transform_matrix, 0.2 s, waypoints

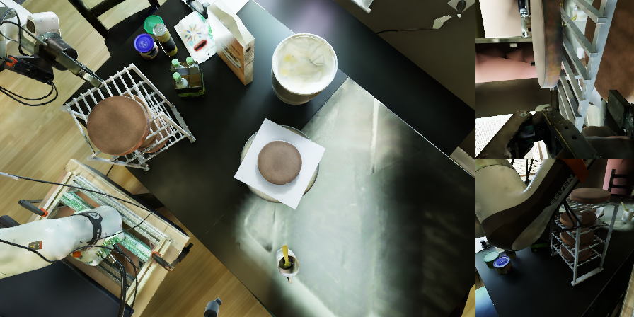R 437 121 361, -7 -97 -21, 4 21 -98, 55. Camera 430 -375 968, 7 9 -99, 54 -84 -4
matrix: -0.997 0.037 -0.075 0.437 0.081 0.207 -0.975 0.121 -0.021 -0.978 -0.210 0.361; gripper: 0.055

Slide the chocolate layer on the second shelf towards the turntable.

matrix: -0.994 0.019 -0.103 0.461 0.105 0.172 -0.980 0.175 -0.001 -0.985 -0.173 0.347
